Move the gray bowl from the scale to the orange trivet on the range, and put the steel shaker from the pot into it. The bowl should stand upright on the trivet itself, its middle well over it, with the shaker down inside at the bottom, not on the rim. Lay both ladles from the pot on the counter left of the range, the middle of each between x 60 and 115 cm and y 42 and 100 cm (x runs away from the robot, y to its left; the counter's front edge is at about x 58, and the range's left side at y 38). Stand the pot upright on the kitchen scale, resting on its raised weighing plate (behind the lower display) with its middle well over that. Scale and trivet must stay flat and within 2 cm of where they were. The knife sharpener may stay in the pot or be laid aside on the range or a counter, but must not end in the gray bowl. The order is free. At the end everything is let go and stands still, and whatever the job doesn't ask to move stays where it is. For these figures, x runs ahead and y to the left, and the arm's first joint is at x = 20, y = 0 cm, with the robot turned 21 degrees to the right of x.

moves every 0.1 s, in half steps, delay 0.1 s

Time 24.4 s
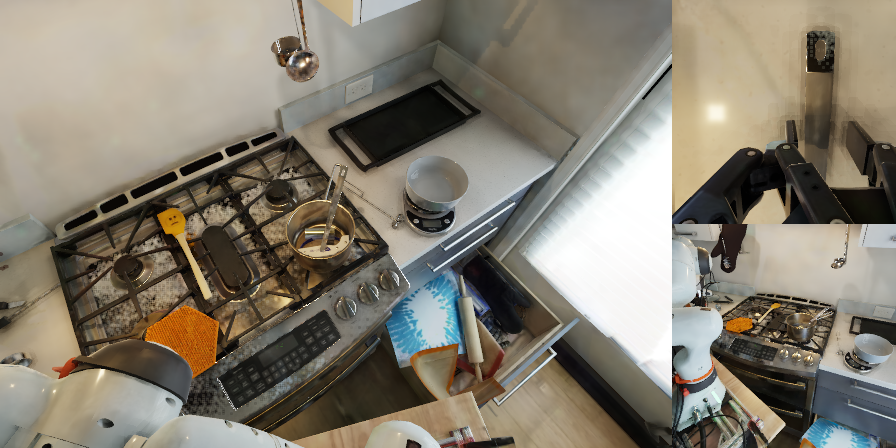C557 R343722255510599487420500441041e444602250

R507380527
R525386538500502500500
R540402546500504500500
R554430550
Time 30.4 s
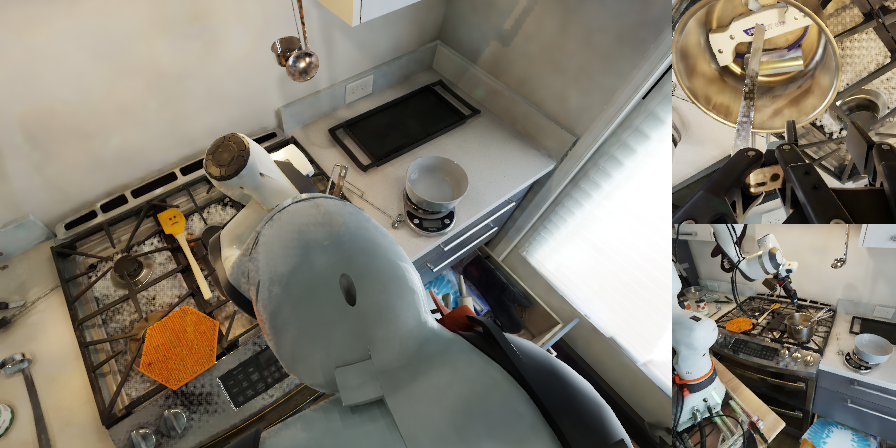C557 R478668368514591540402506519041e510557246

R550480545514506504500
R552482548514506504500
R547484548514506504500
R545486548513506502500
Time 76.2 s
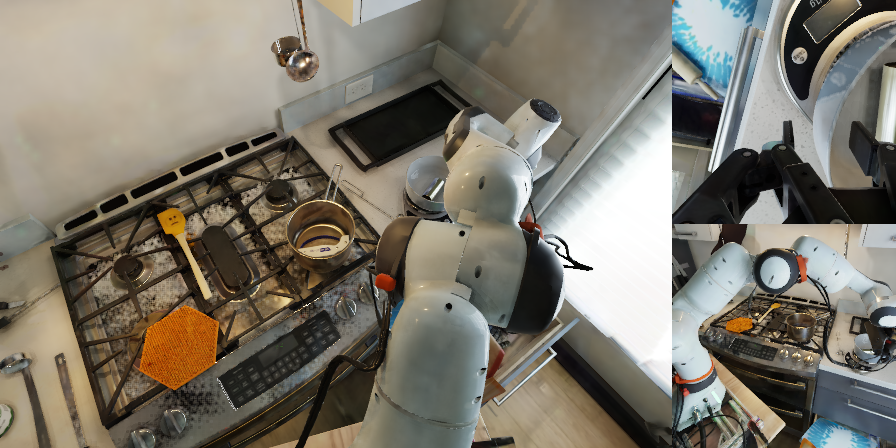C557 R589706403485598512424481562046e540602298

R499510509
R499508509
R499506509
R501506508
R501504508
R501504508
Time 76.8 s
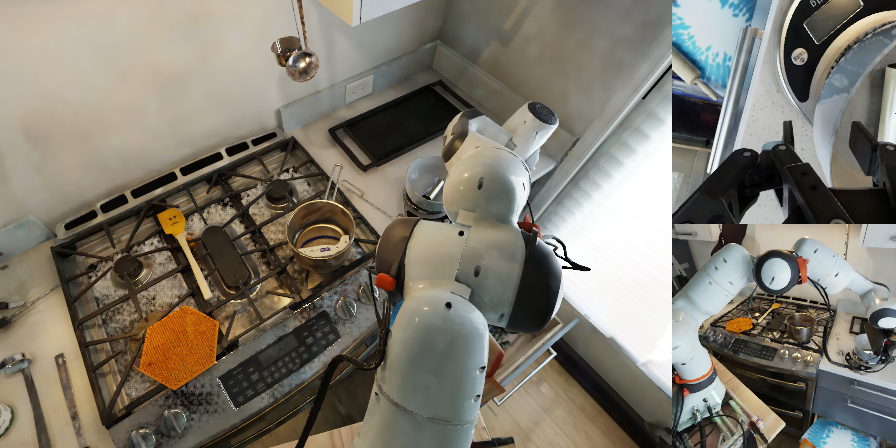C557 R588707404485598512423481561046e540602299

R501502508
R502502506500498500460
R501500504500500500460
R503500501498500501460
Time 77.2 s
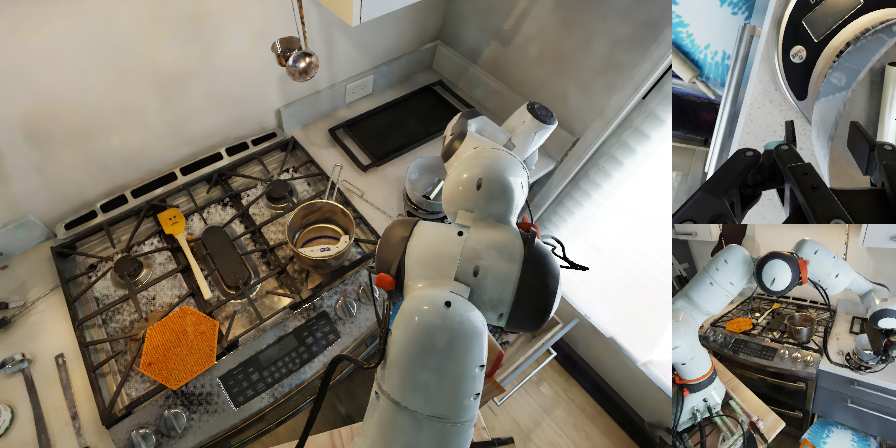C557 R588707405485598512423481561033e540603299

R502500499498500501466
R501498497498500501476
R500498494498500501486
R500498494498500501495
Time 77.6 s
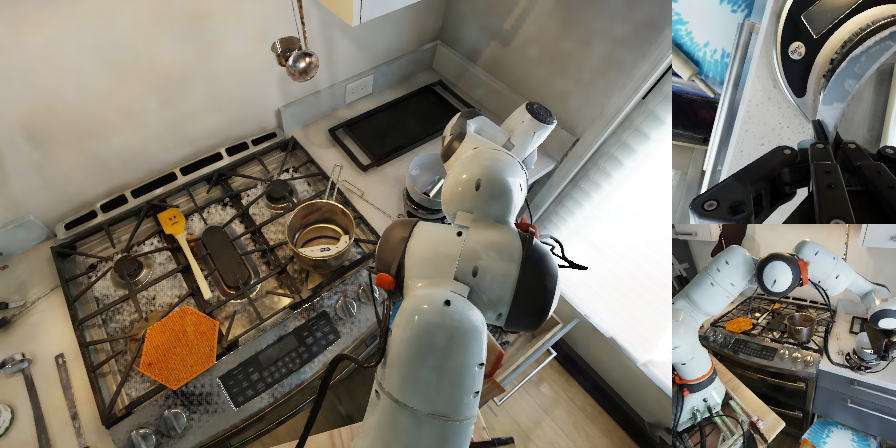C557 R588708405485598512423481561004e540604299

R501494496
R501494496
R501492496
R501494496
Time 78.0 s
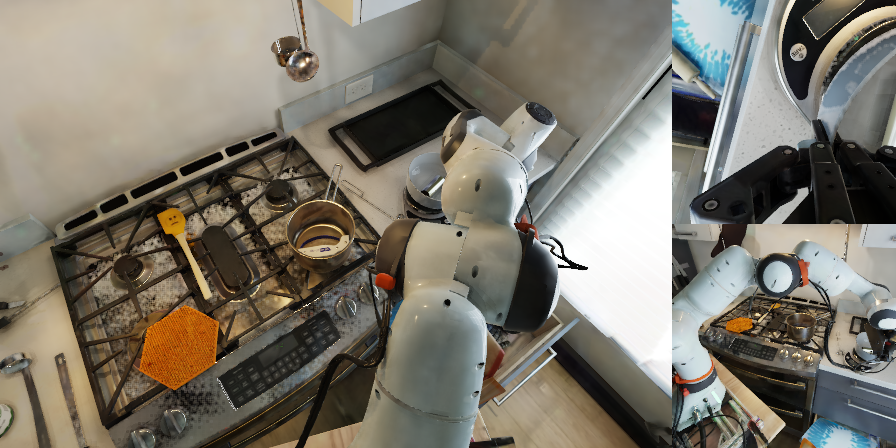C557 R589708405485598512423481561004e540604299

R499494498
R499496498
R499480496
R498464494
R497434490
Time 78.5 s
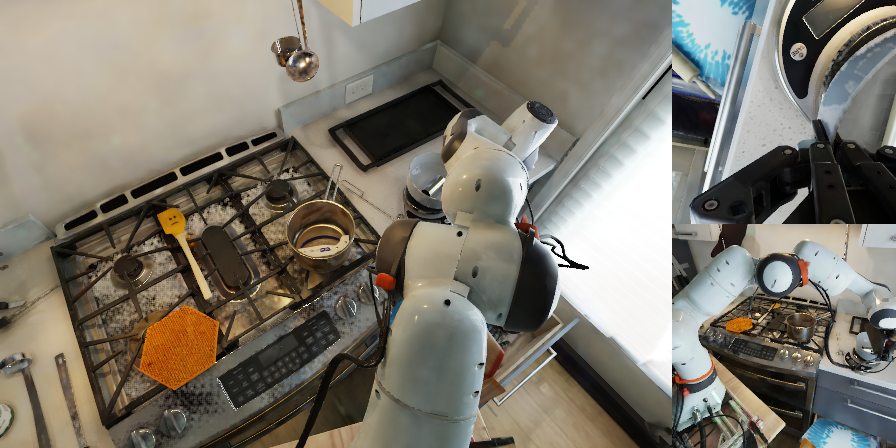C557 R589706405485598512423481561004e540602299

R497410484
R495394478
R493390473
R492392469
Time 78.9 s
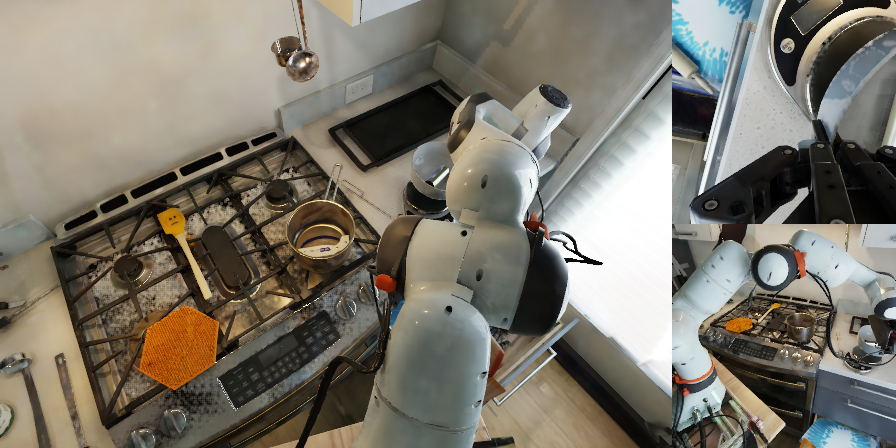C557 R589692405484598513422479560004e539598296

R489398466
R488406464
R488412464
R488444468
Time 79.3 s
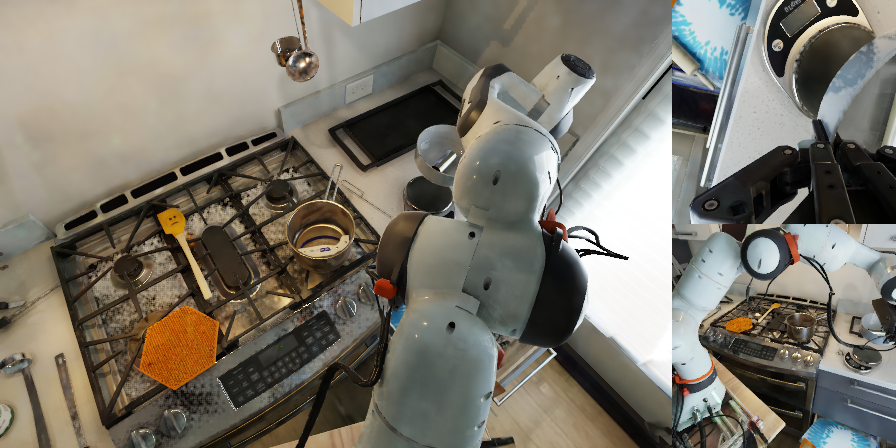C557 R589676403484598513422479559004e538591292

R489472474
R491498480495504497496
R492510482495504497496
R493512485497504497496
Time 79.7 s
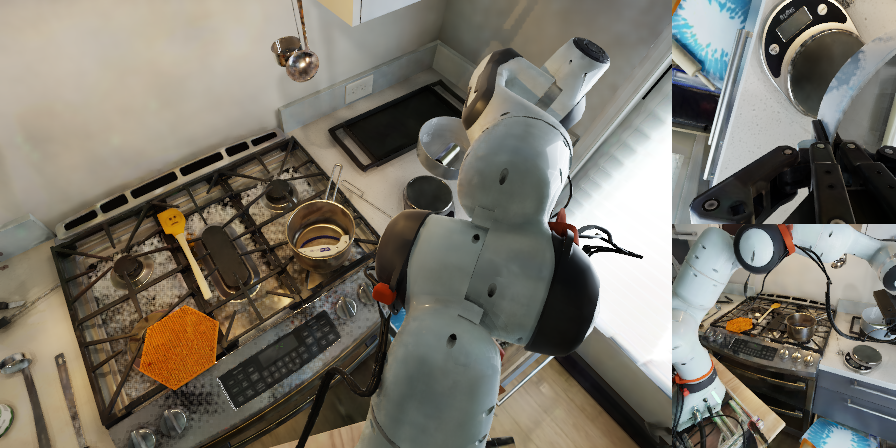C557 R588672401483598513423479560004e538588290

R494508487
R495504491
R499498496
R502496499
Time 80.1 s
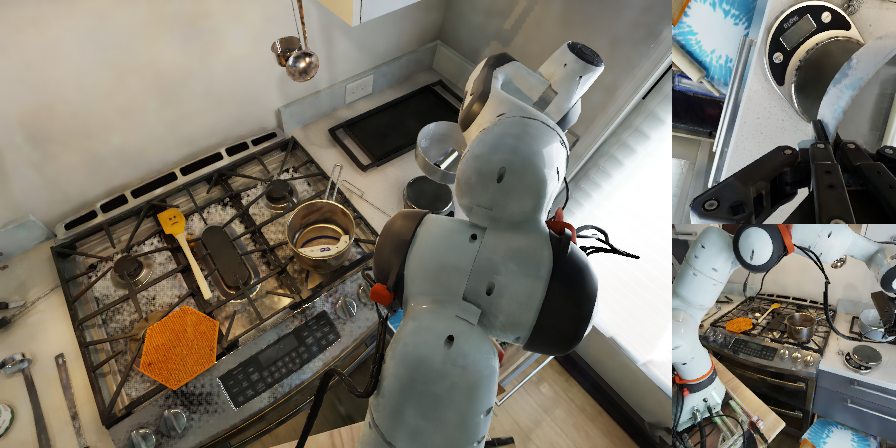C557 R587673399484598511423481561004e537587290

R502496499
hold
hold
R501502504
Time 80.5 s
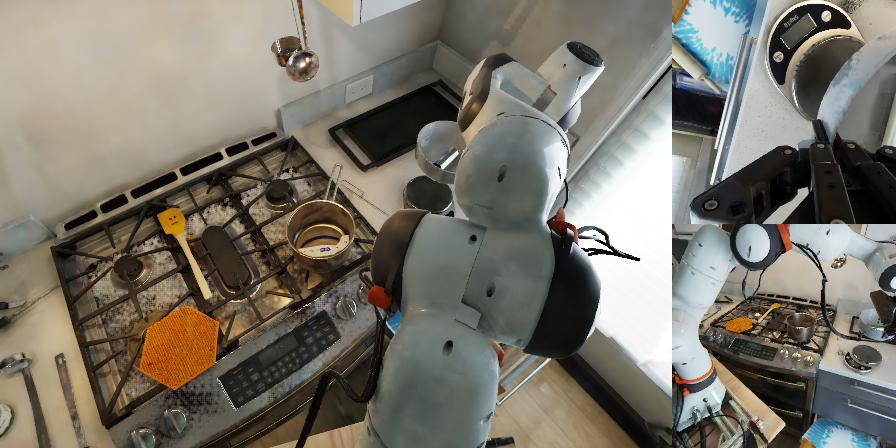C557 R587673399485598512423481561004e536586289

R501502504
R501502504
R501502504
R501502504
R474502492500492500496
R446502478500488500496
R423502464500482500496
R429496462500484500496
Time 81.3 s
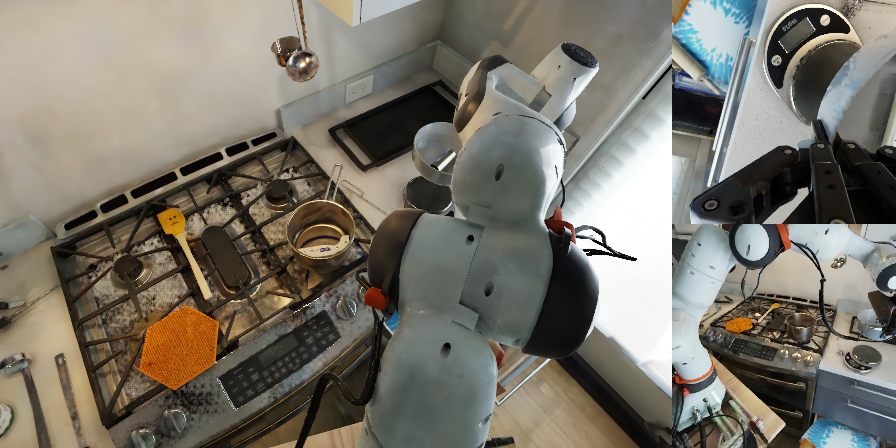C557 R583674398485598511421481559004e534584288

R422492456501482502496
R420490448501480502496
R414492444501478502496
R428494452501482502496
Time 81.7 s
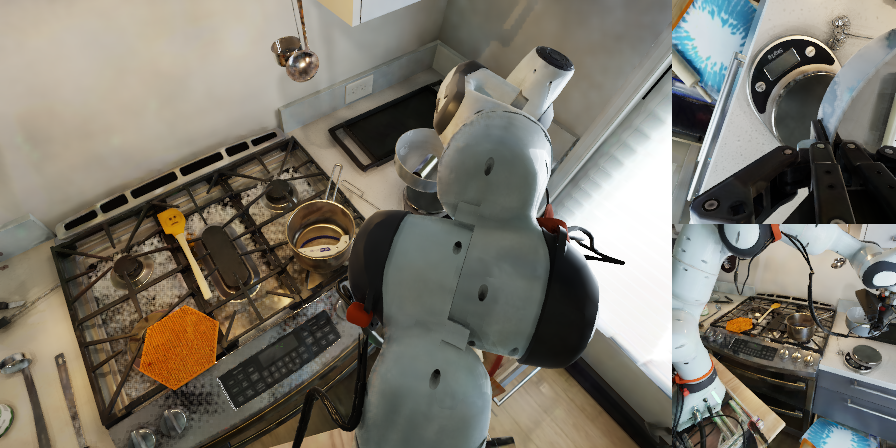C557 R572674393485598509417482553004e529578284

R425494451503482501496
R422494450503482501496
R415494446503480501496
R428492454503482501496
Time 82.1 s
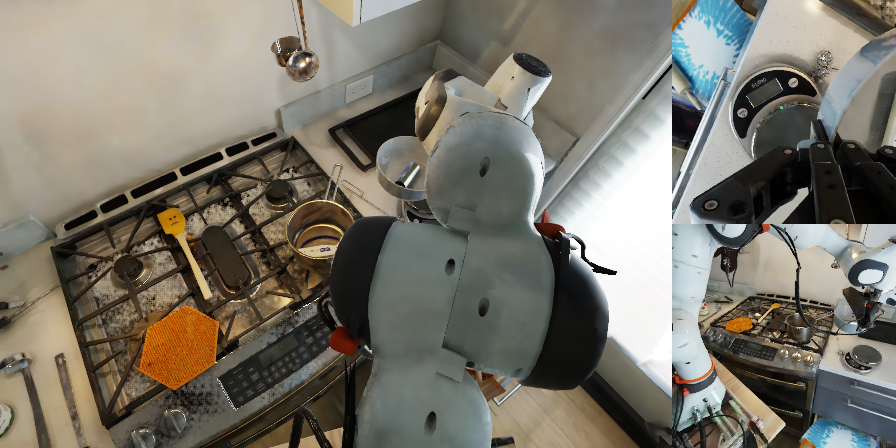C557 R561674388484598508413482546004e525572278

R426490453503482501496
R425490451503480501496
R418490449503480501496
R433490457503482501496
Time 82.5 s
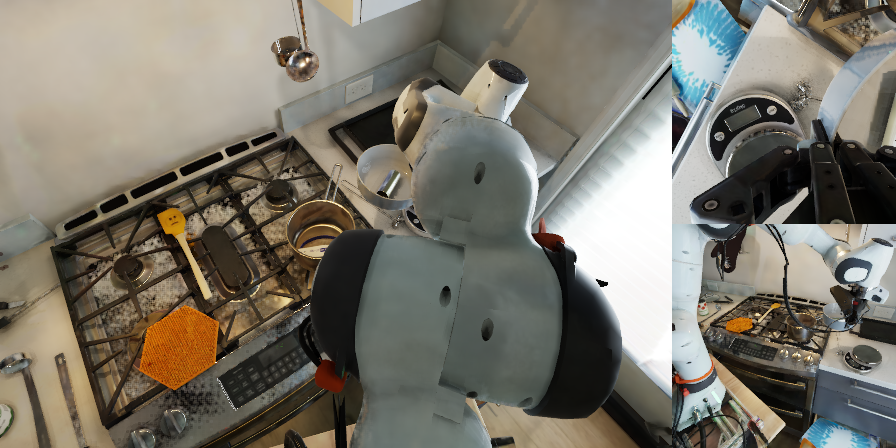C557 R549674382483598506410482539004e522567272

R431490455503482501496
R428490454503482501496
R421492452503480501496
R436490460504482501496
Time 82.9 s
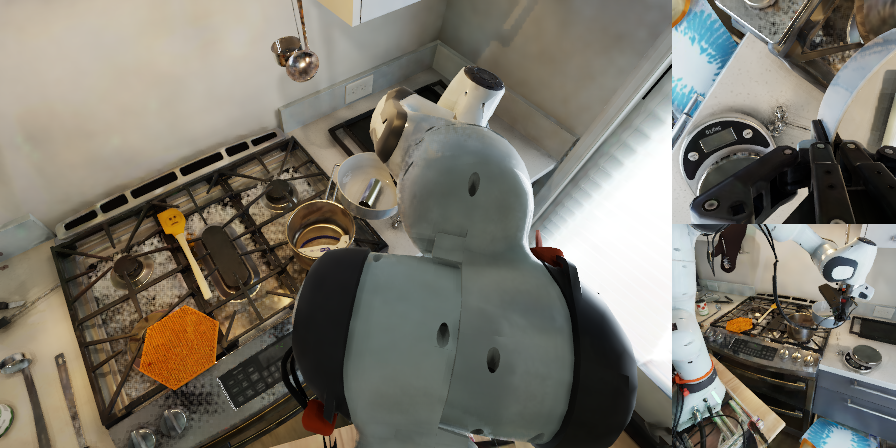C557 R538674376482598504407481532004e519564266

R434490459504482501496
R431488457504482499496
R422490454502480499496
R435488462503484501496
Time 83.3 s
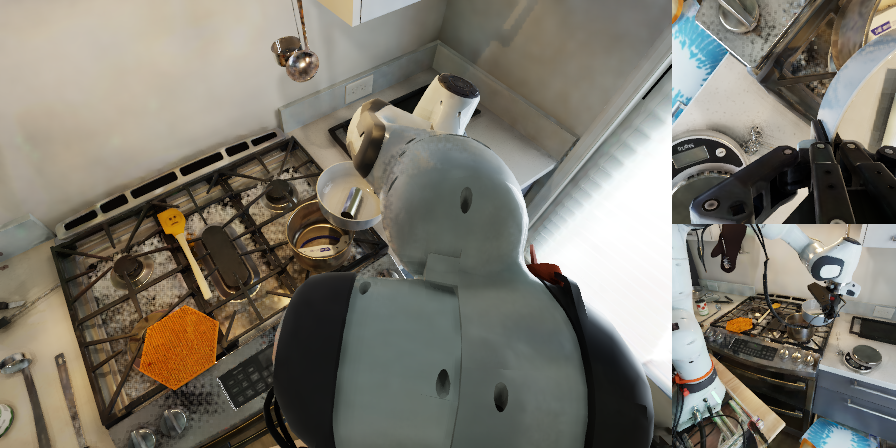C557 R527674371482598503405482524004e517561261

R433488461503484501496
R433488461503484501496
R425490457504480499496
R438490466504484499496
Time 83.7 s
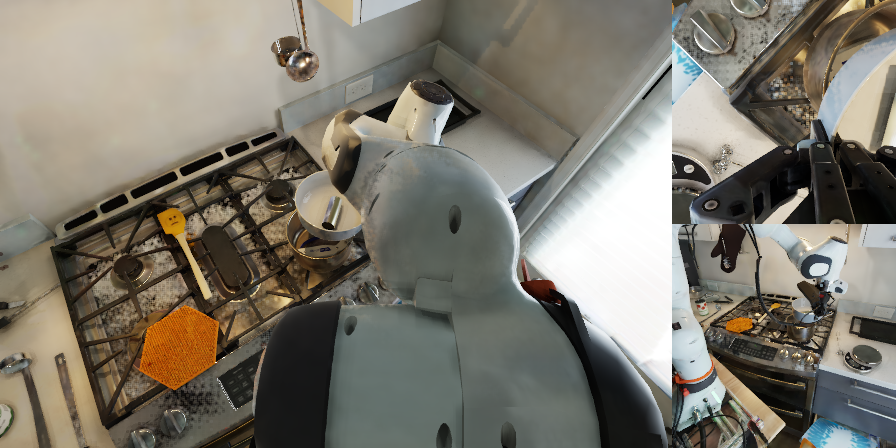C557 R516674365481598501403481516004e516559256

R435490462504484501496
R434490460503484501496
R427490457503482501496
R440488465503484501496
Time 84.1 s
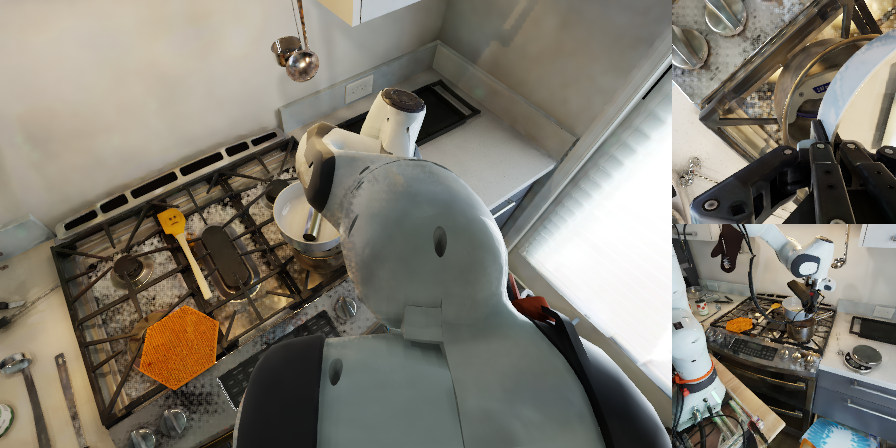C557 R504674360481598500402481508004e514558251

R438490464504484501496
R435492462504484499496
R427494458504484499496
R440494465502486499496
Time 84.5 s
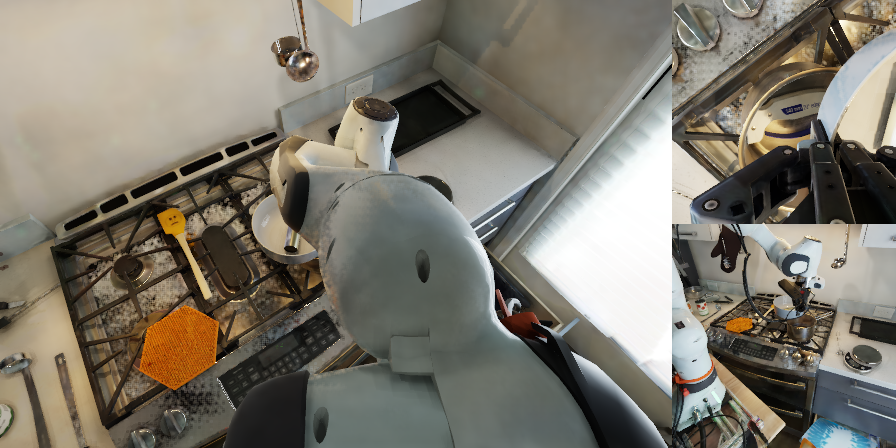C557 R494675354481598499402481499004e513557248

R438496464503488501496
R437496462503488501496
R427498458503486501496
R438496466503490501496
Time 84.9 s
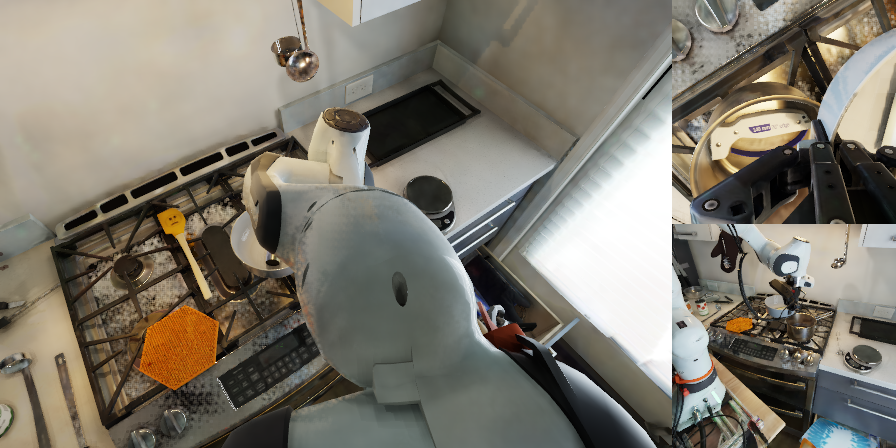C557 R484676348482598497402481491004e512556245

R436498464503490501496
R433500463503490501496
R427504457503490501496
R438502466501492502496
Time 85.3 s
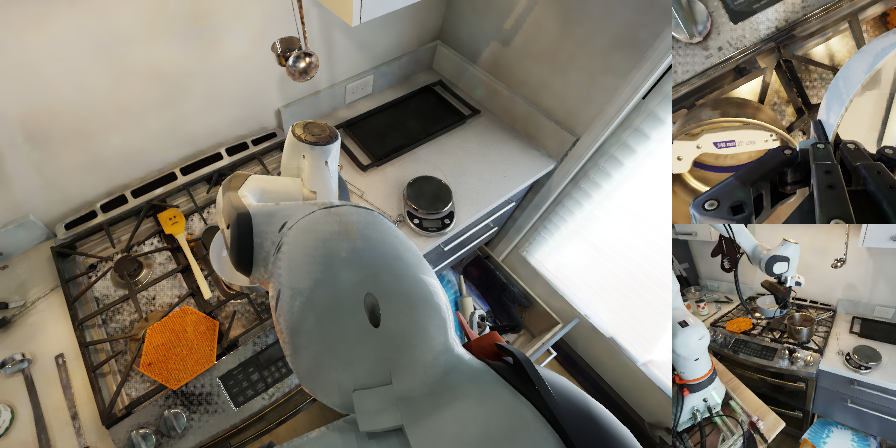C557 R474678341483598496403482484004e511556242

R435502462501492504496
R433504463501492504496
R425508457501490504496
R436504464502494506496
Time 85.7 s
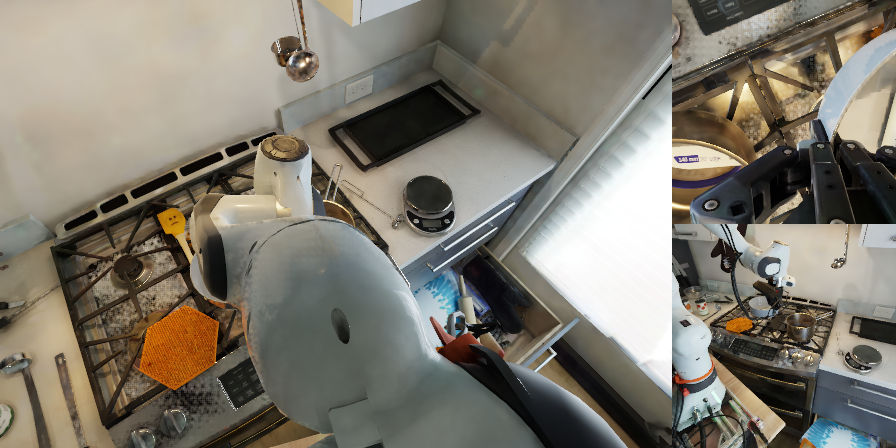C557 R464681335484599495404483477004e509556241

R433506461502494506496
R430506460500494506496
R422510454500492506496
R433506463500494506496
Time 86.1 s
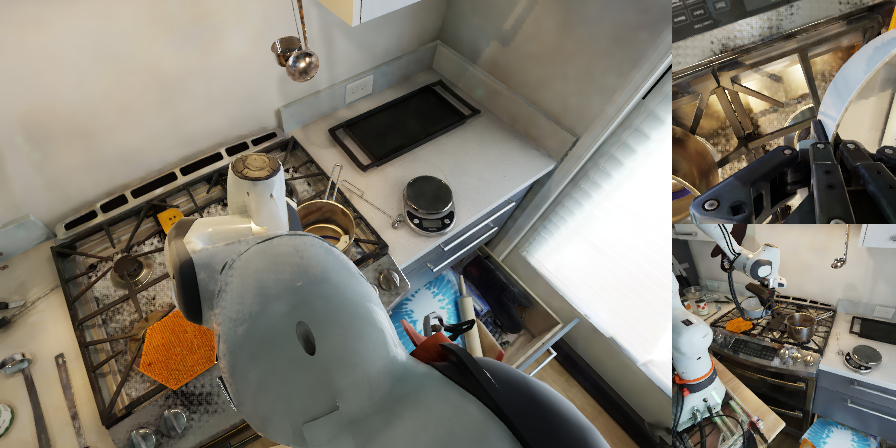C557 R453684327484599494406483470004e508556240

R431508462499494504496
R429512462499494504496
R419516459499492504496
R430514466500494506496
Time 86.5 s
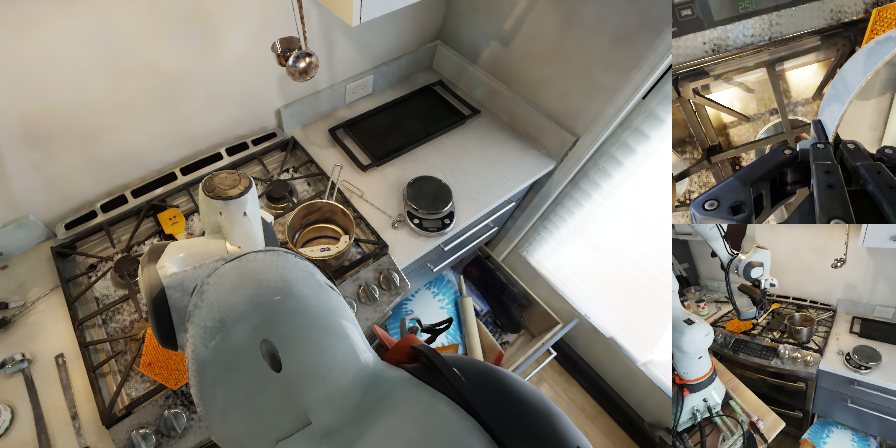C557 R446686321485599494408484465004e506556240

R431518470497496505496
R434520471497496505496
R437532474497496505496
R435544475497496505496
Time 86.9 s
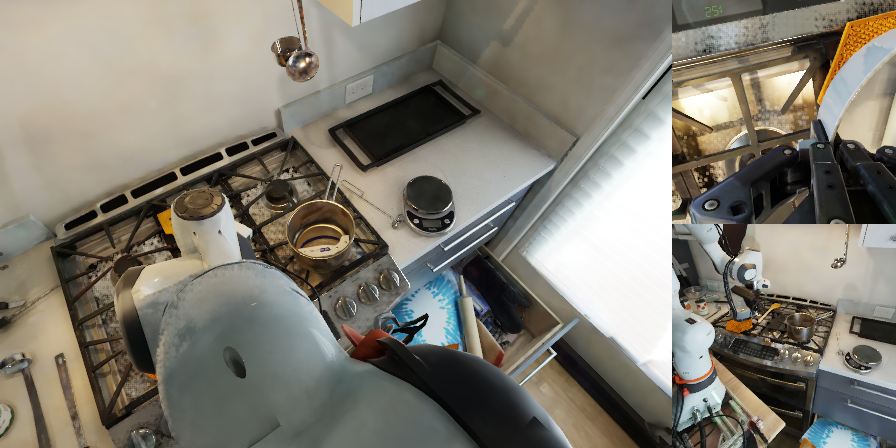C557 R437689315485599494410484460004e504556241

R451536485497498505496
R461542492496500506496
R470542497496502506496
R473540500497504505496
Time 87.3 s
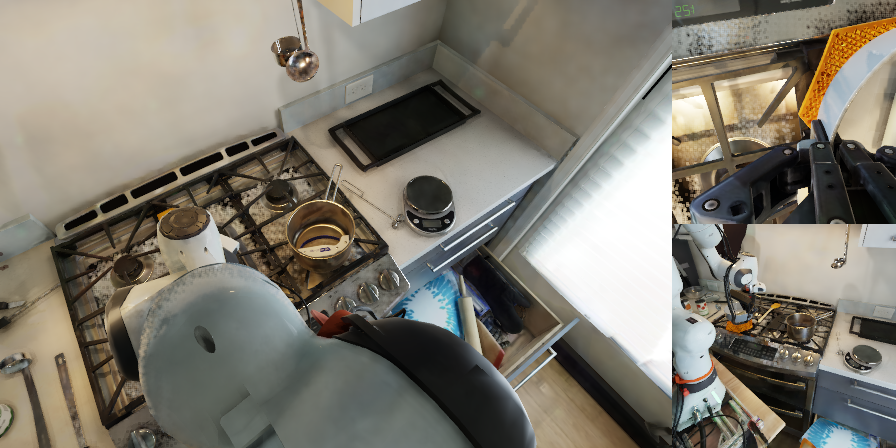C557 R433695312485599493411483458004e501558245

R475530502497502505496
R478526503497502505496
R480522504497502505496
R483520506497504505496
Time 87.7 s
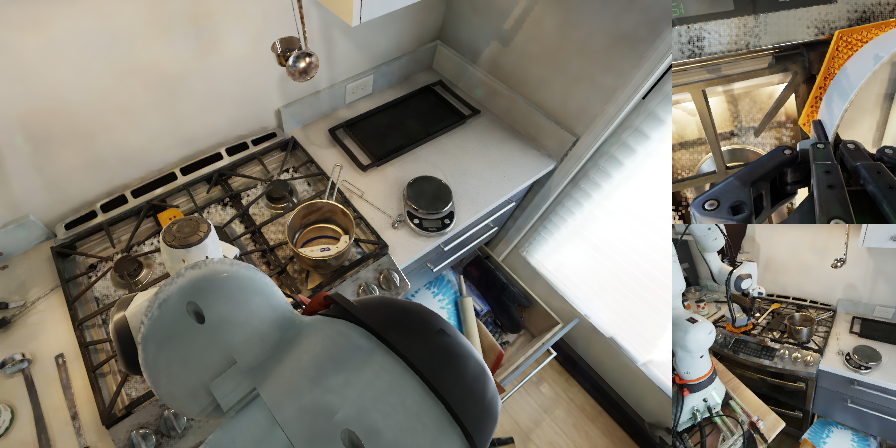C557 R432701312485599493411483458004e498559249

R483520506497502505496
R482520504497502505496
R482520504497502505496
R482520504497502505496
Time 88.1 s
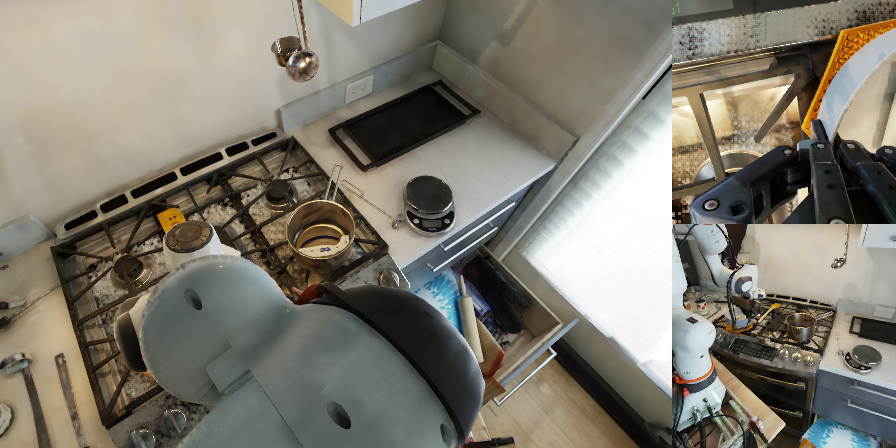C557 R432703312485599493411484458004e497560251

R483514506497502505496
R483508506497502505496
R483502506497502505496
R483498506497502505496
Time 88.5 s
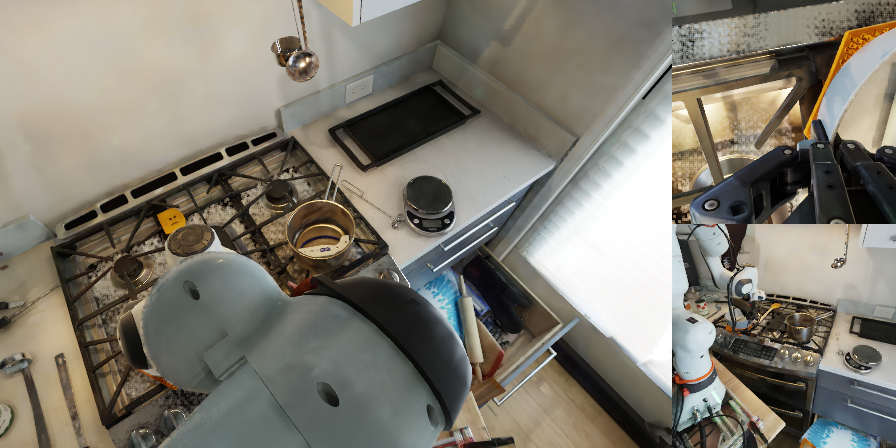C557 R432705312485599493410484459004e496560252

R483496506497502505496
R483496506497502505540
R485496507497500505540
R487498506499500504540
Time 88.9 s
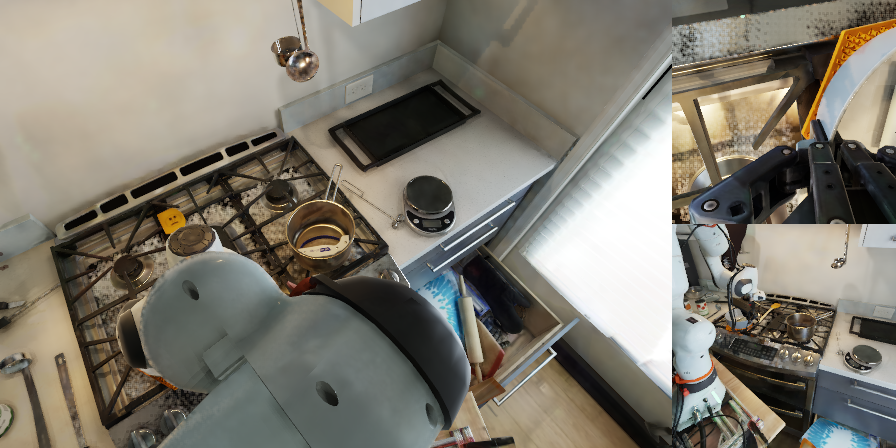C557 R430705312483598493410482459019e496561252

R493502504499500503531
R498506501498500501522
R502506499497500499512
R502506499
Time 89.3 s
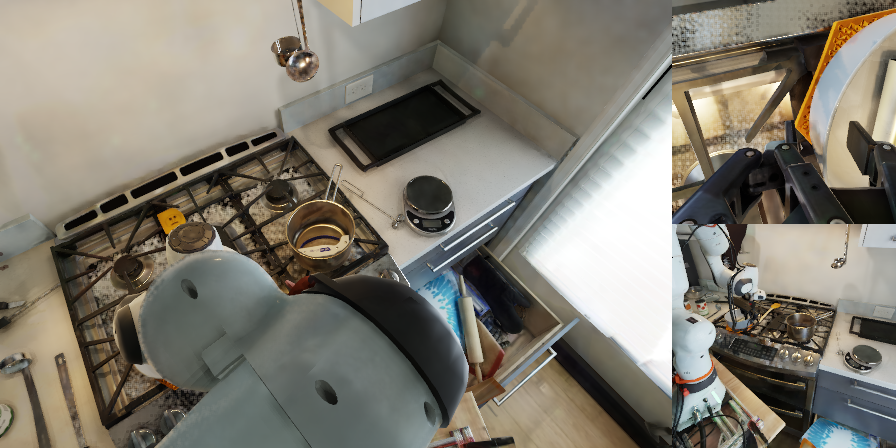C557 R429705312482598492411481460046e496561253

hold
hold
hold
R504498501
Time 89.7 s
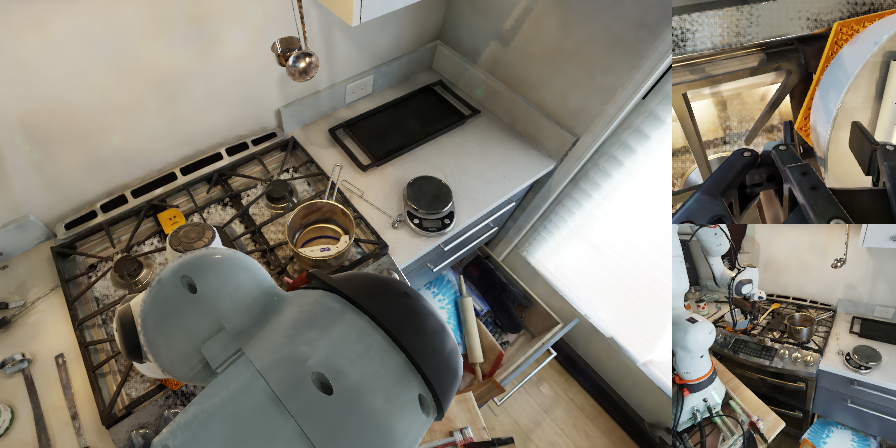C557 R429705312482598492411481460045e496561253

R504498501
R504498501
R504498499
hold
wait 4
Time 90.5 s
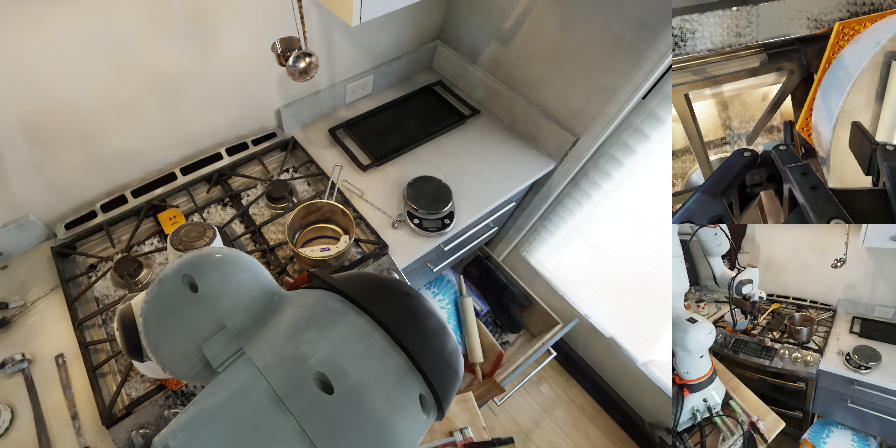C557 R430705312483598491411481460045e496561253

hold
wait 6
R505468503
R512438504
R523412512502496499500
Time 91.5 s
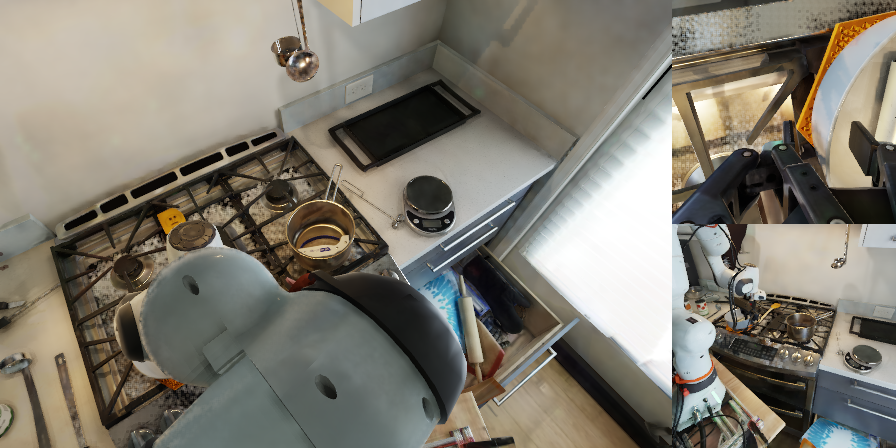C557 R430703312483598491411481459045e497560251

R535396518506492498500
R550406524508484498500
R560424529509476495500
R567450533510470492500
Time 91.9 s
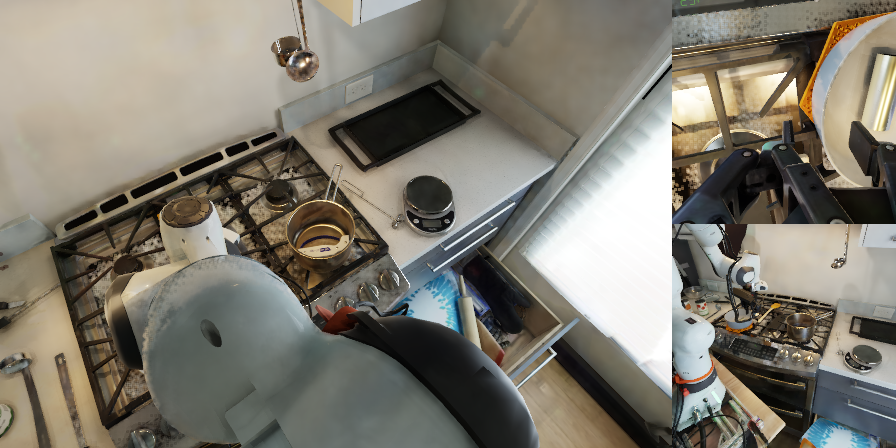C557 R437687317486599493414484451045e503557242

R571470536510466492500
R569484538512462492500
R569490538512460492500
R569492538512458492500
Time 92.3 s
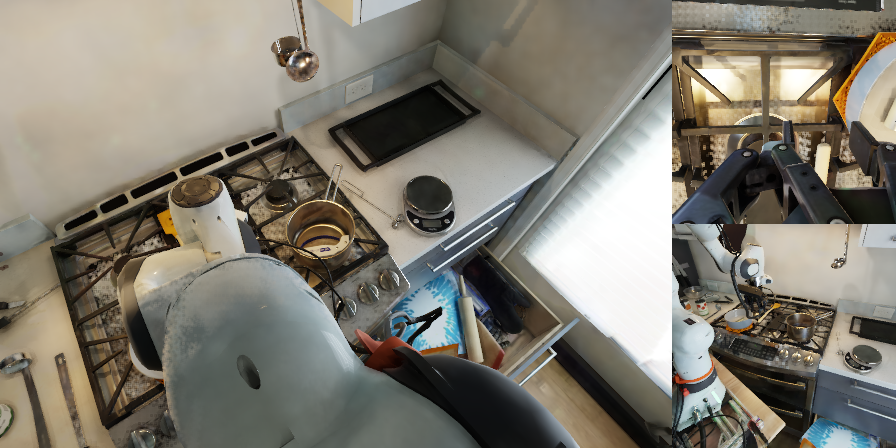C557 R446684322491600497422491438045e506556239

R569492536512458492500
R569492536512458492500
R569492536512458492500
R570492534512458492500
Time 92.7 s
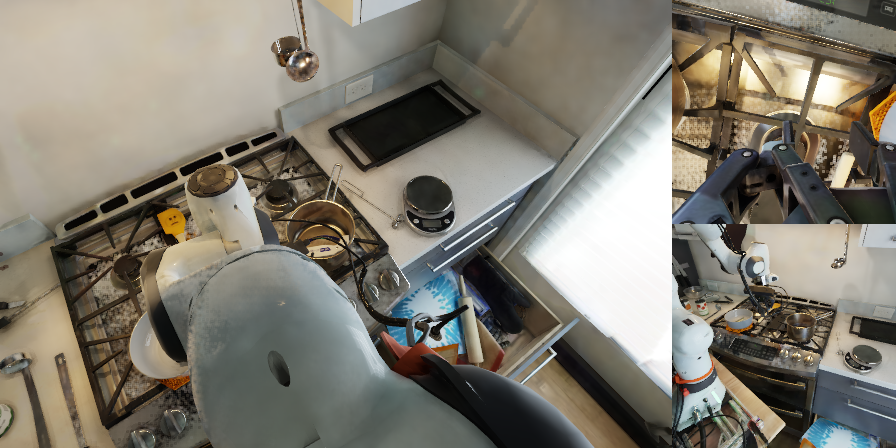C557 R457682329497600502436499423045e508555238

R568492535512458492500
R568492535512458492500
R567492537513458494500
R565496538513460494500
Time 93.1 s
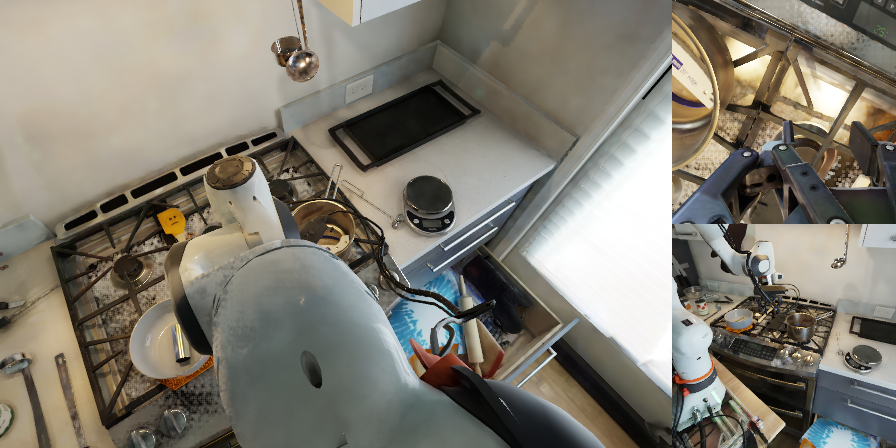C557 R468680335502600506453506412045e509555237

R564498540513462496500
R541502529510474499500
R537506528511478501500
R532508527511480501500
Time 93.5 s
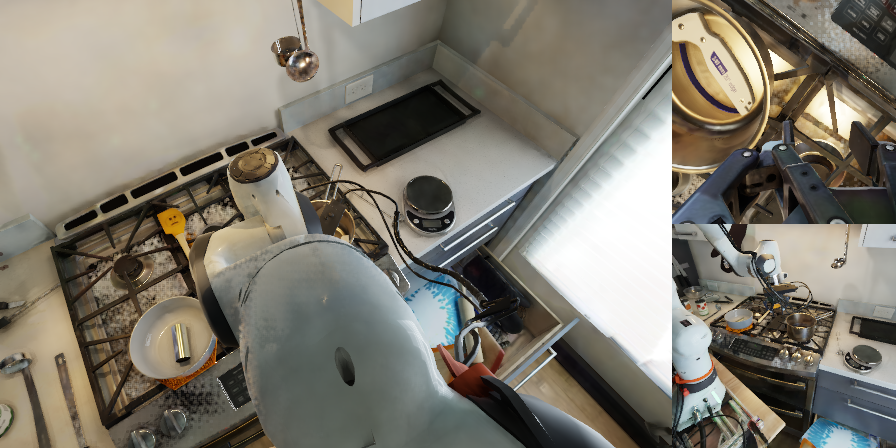C557 R477679340504599509465510407045e511555237

R532510527511480501500
R522510522509484501500
R517510520507486502500
R514512518507488502500
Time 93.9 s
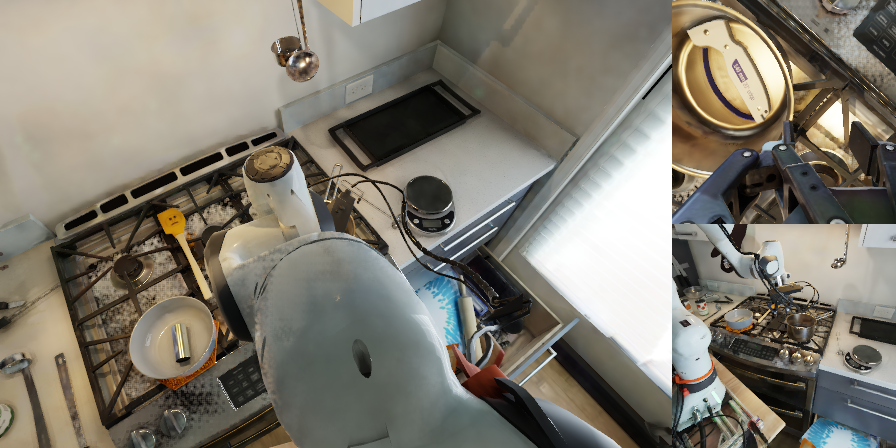C557 R482679342504599512472513405045e511555237

R513512519507490502500
R513514521507490502500
R511514520505490503500
R511516520504490501500
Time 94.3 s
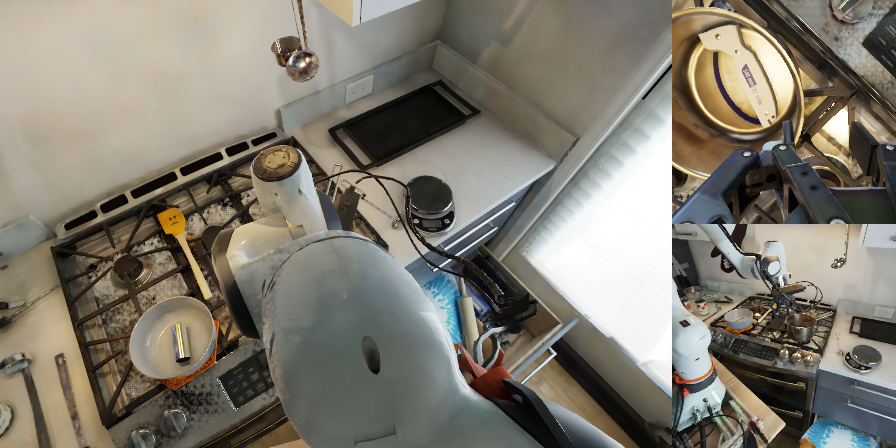C557 R484679344505599513475514404045e512555237

R511518522504492501500
R507518521505492503500
R500516519505494503500
R497516516505494503500
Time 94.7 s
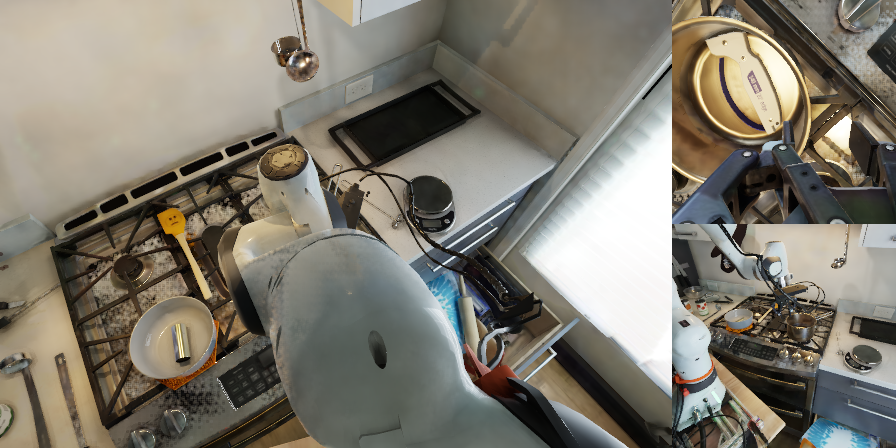C557 R487679345505599513477514404045e512555238

R492514515505496503500
R492514515505496503500
R492514513505496503500
R495514510
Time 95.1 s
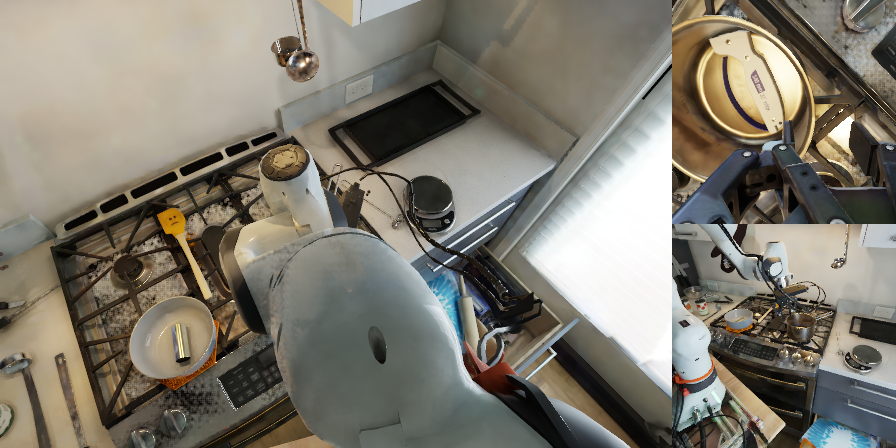C557 R486680346504599515478516404045e512555239

R496510506
R496506501
R496500499
R497498497
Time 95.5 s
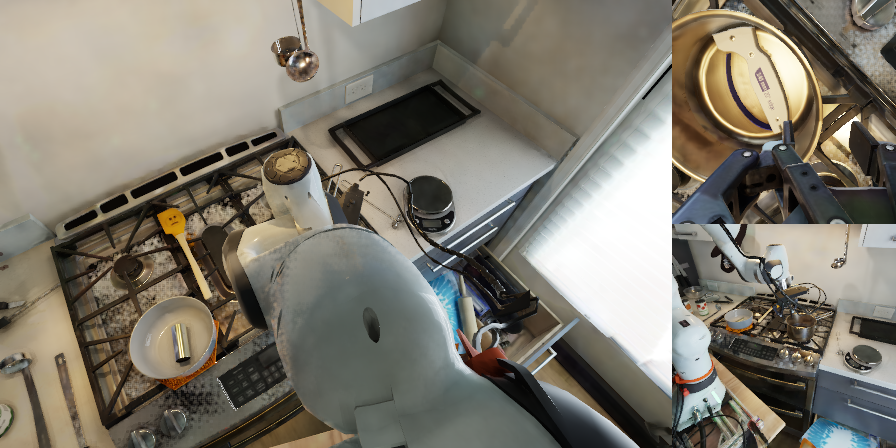C557 R486682347504599516479516404045e512555240

R497496497
R499496498
R501496497
R501496497
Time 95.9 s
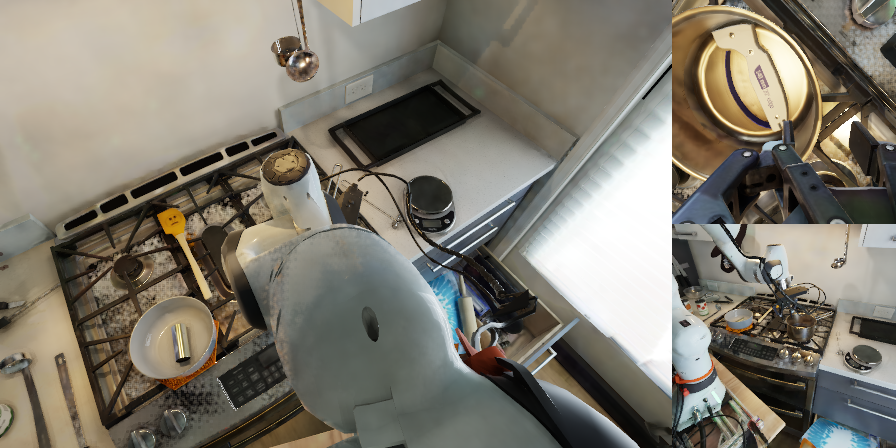C557 R486681347504599516479516404045e512555240

R501496497
R501496497
R499496498
R501496497
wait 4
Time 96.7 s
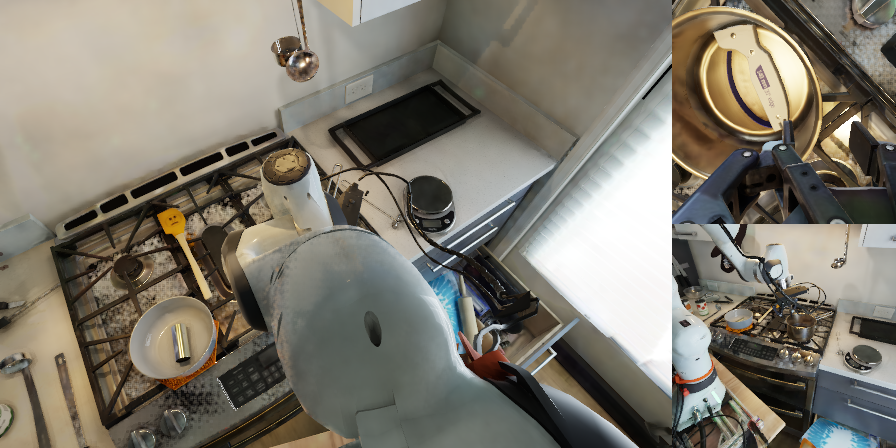C557 R486681347504599516479516404045e512555240

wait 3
R501522502
R502542506
R501560510
R501574516
R500574519
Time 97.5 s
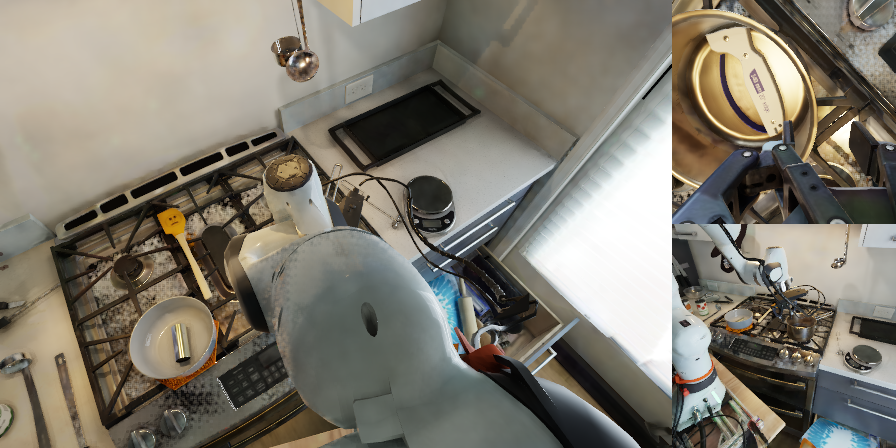C557 R486686346503599515479516404045e511556243

R501568521
R501552521
R500540519
R500528519
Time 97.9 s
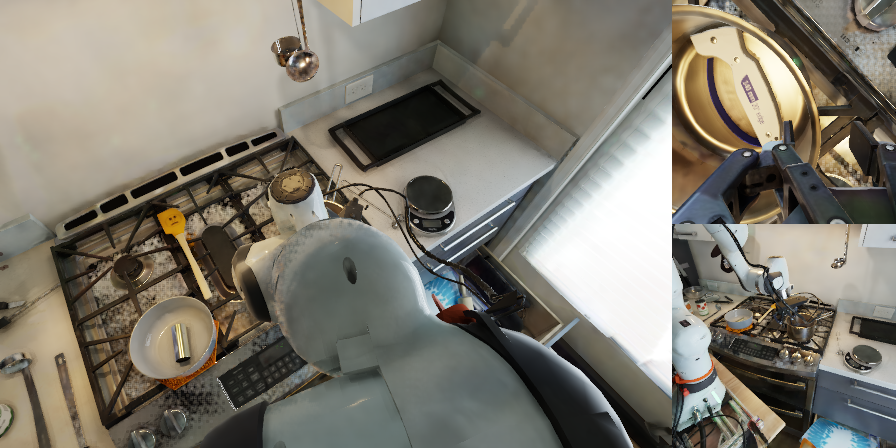C557 R486694346503599515479515403045e509557249

R500520519
R500516519
R500512519
R499510517
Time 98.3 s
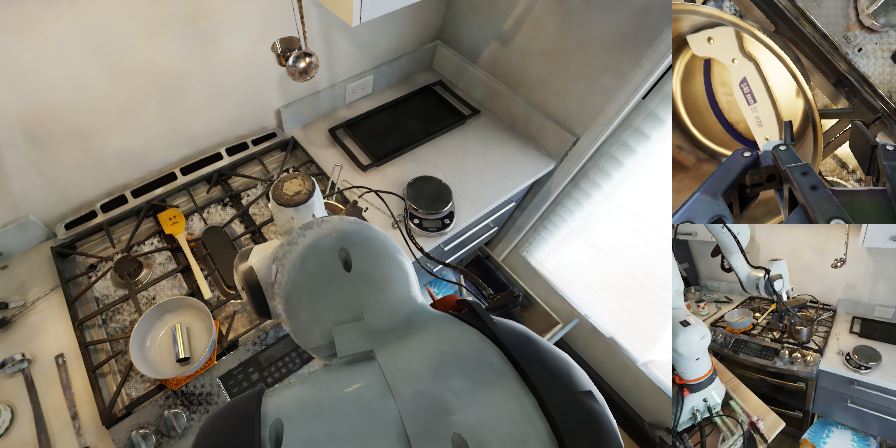C557 R486695347503599515479515403045e509558250

R499510517
R499510517
R499510517
R501508515500502500460
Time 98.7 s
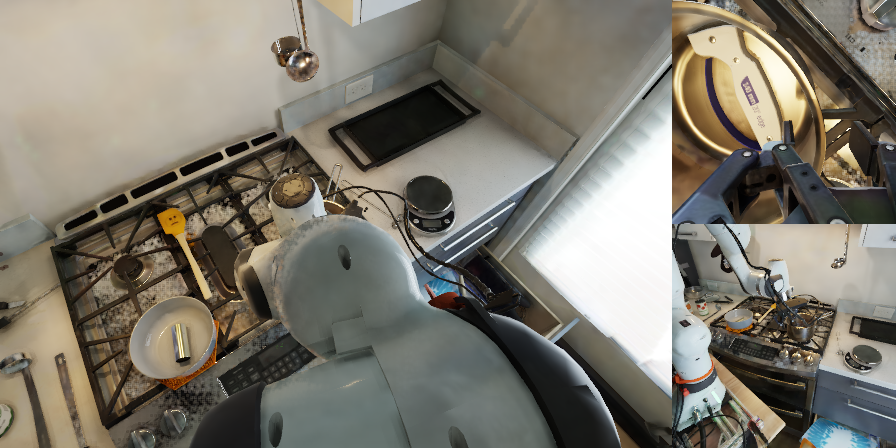C557 R486696348503599516479516404045e509558251

R501504510500502500460
R500502506500500500460
R498498501500500500467
R497498499500500500477
